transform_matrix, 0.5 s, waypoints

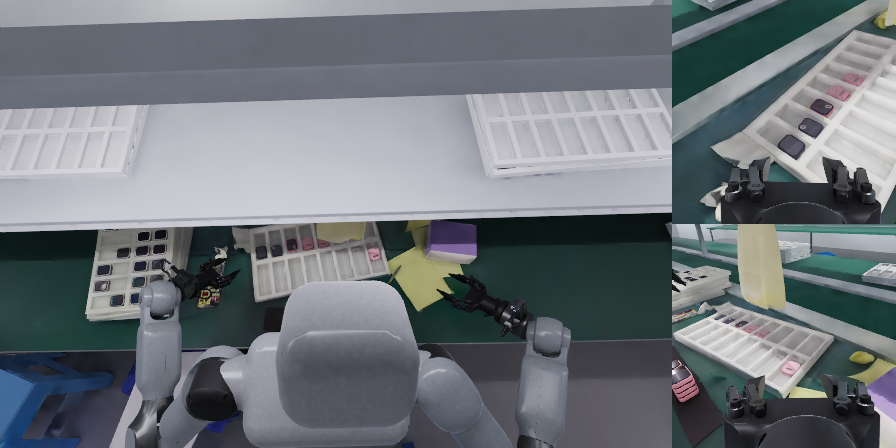R 266 -359 233, 58 67 -47, 74 -67 -5, 66. L 361 334 168, 56 -44 -70, -66 -74 -6, 61. Camera 6 -33 1343, 39 1 -92, -2 -100 -2
right matrix: 0.345 0.739 0.578 0.266 0.318 -0.672 0.669 -0.359 0.883 -0.047 -0.467 0.233; gripper: 0.066
left matrix: 0.500 -0.665 0.555 0.361 -0.499 -0.745 -0.442 0.334 0.708 -0.056 -0.704 0.168; gripper: 0.061

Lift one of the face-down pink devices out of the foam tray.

right matrix: 0.069 0.988 0.141 0.222 0.298 -0.155 0.942 -0.229 0.952 -0.023 -0.305 0.245
left matrix: 0.309 -0.917 0.253 0.442 -0.774 -0.397 -0.493 0.179 0.552 -0.044 -0.833 0.106; gripper: 0.060
